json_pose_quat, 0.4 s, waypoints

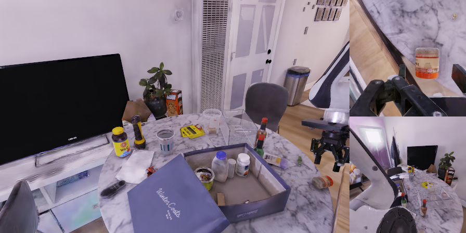R 205 -179 91, -11 39 -91, 79 -52 -32, 67. Camera 249 586 600, 65 -61 -45, -70 -71 -5
{"arm": {"position": [0.205, -0.179, 0.091], "rotation": [0.205, -0.871, -0.444, -0.042], "gripper": 0.067}}

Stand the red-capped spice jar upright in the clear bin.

{"arm": {"position": [0.197, -0.167, 0.025], "rotation": [0.203, -0.873, -0.443, -0.033]}}
